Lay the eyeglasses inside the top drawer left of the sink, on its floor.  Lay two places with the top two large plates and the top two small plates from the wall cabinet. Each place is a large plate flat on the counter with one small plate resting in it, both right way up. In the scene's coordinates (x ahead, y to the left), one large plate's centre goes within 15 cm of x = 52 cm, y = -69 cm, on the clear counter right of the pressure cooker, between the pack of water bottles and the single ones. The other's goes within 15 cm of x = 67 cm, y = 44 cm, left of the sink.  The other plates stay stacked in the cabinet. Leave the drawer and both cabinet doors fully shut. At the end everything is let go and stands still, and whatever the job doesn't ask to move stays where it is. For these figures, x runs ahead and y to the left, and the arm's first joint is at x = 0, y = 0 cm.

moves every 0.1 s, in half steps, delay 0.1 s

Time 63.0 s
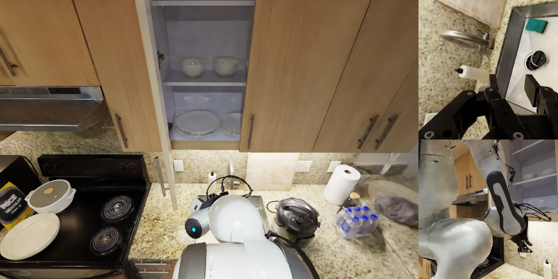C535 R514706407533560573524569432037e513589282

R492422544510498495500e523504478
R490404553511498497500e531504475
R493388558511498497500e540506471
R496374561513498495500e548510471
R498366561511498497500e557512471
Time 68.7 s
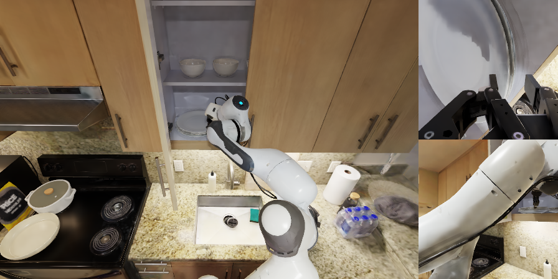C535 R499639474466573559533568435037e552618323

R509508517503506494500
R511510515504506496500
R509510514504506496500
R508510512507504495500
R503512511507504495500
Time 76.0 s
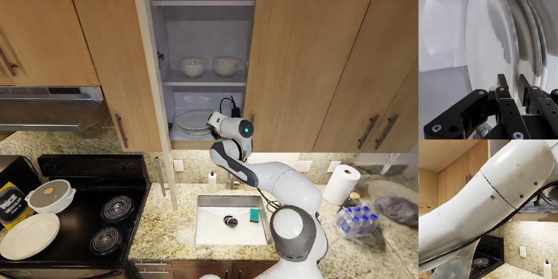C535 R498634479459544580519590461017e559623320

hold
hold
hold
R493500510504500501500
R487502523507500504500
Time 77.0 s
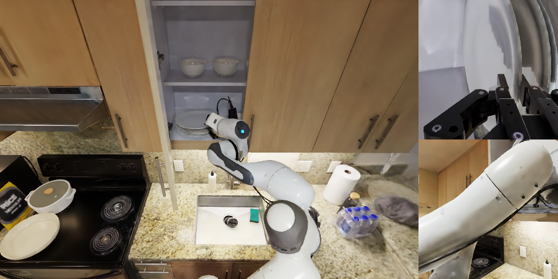C535 R494637485458541581520591464017e557625325

R499494518507502507500
R500490511506502505482
R502488510506502505482
R502488510506502505486
R500488508505502507493
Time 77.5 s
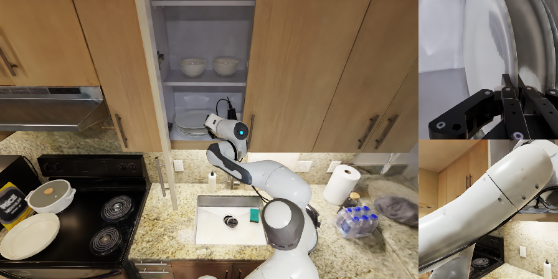C535 R494638486458540581520591465006e556625327

R500488508505502507494
R500488508505502507493
R500488508505502507494
R500488508505502507493
R500488508505502507493
R500488508505502507494
R507476487507504507494
R513462465509506508494
R517454437507510507493
R520450410503514506493
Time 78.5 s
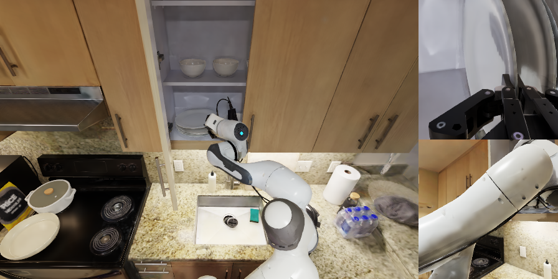C535 R495637485458539582519592466006e557624326

R519448390500516503493
R512462407499514501493
R506476405496516499493
R506484402494516500493
R507484392494518500493
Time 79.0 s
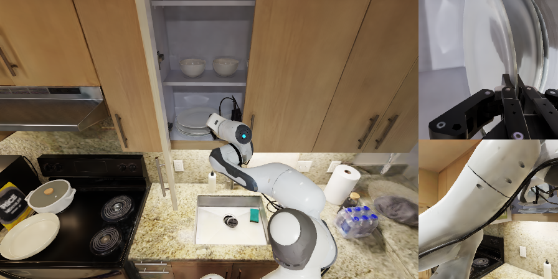C535 R498629472463538585516592465006e557615312

R509488413496516502493
R512496410494520500493
R512500407494522500493
R513500398493526502493
R512504419496520502493
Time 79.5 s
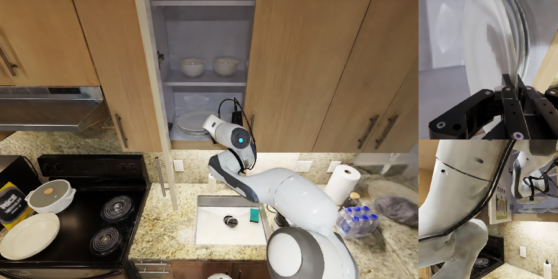C535 R499624455473542587513591460006e551605294

R515512419496522502493
R518518416494524503493
R521514403494528503493
R521514421494524503493
R528518420496524504493
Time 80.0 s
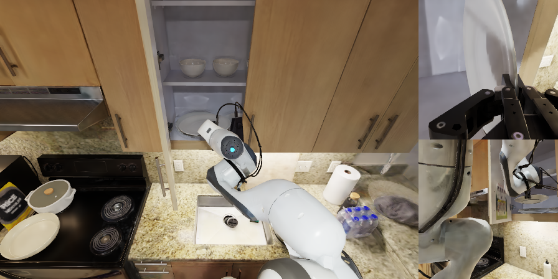C535 R501624442483544588509590457006e544599278

R532522415496526504493
R537524401499530504493
R532518415499524504493
R539520411499524504493
R544522407500524506493
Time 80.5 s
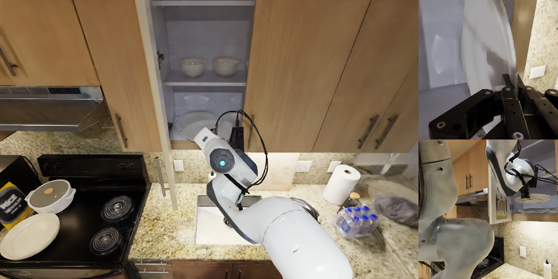C535 R504625430496544590503590456006e537598264

R551524397502528504493
R543520415502522504493
R546522412502522504493
R548524409503524503493
R557528400503526503493
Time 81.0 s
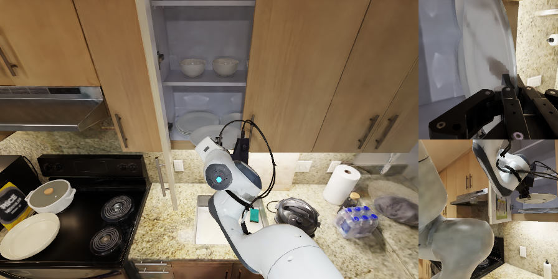C535 R510627417506544590498590456006e536603250

R546524417503522503493
R550526413504522501493
R550526416504522501493
R550526419504522501493
R546524423504520501493
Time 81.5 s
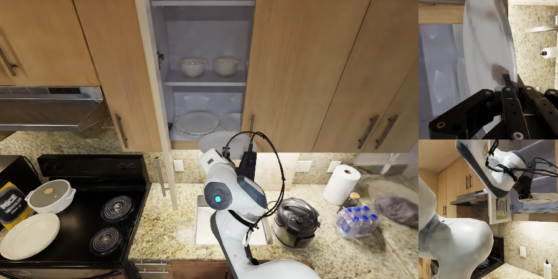C535 R519630404517542589492591459006e534611236

R534520439504516501493
R530518446506514500493
R526516454506514500493
R525516458503514500493
R524516462503512500493
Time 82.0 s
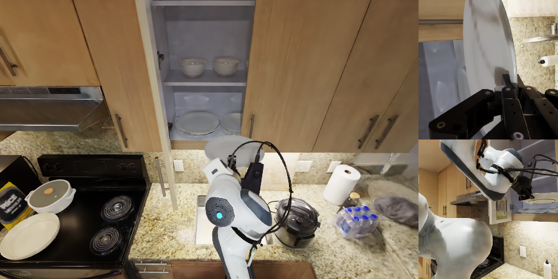C535 R523632397521540589490592461006e533617228

R522514464503512500493
R523514466503512500493
R523514466503512500493e487532467
R521514468503512500493e489534468
R517512472503510500493
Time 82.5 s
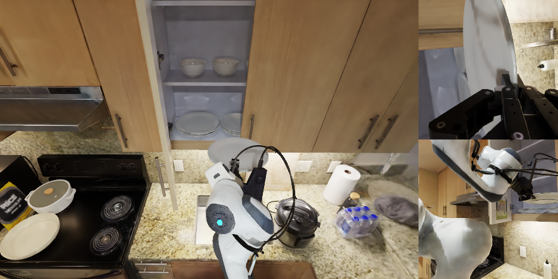C535 R526633394524540589489592462006e532620224

R513512477503508500493
R509510481503506500493
R509512484501506501493
R511512485500506500493
R512512487500506500493
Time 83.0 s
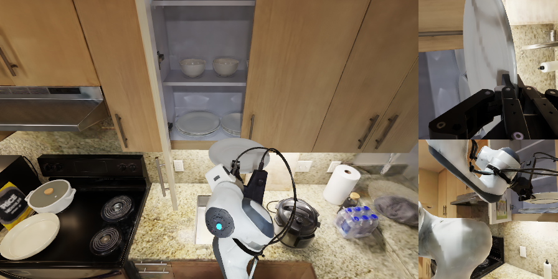C535 R527633392525539589489592463006e532623222

R509510487500506500493
R507506490
R503502494
hold
R497496500
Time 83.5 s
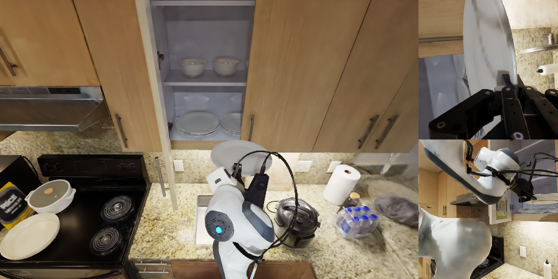C535 R528634390527539588488592463006e531624221

R499498501
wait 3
R504502504500502500493e496494504
R520506508499508499493e486482509
R543516512496516496493e472466515
R572526520493526493493e455444529
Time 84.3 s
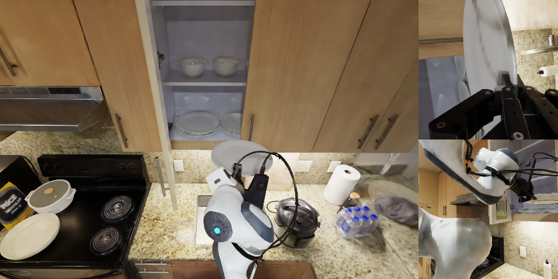C535 R529635390529539588487592463006e530623221

R600536524490536491493e438422547
R627542530488544489493e424402568
R650548532487552485493e416386591
R673556531486556482493e413378618
R688564529486560479493e416376645
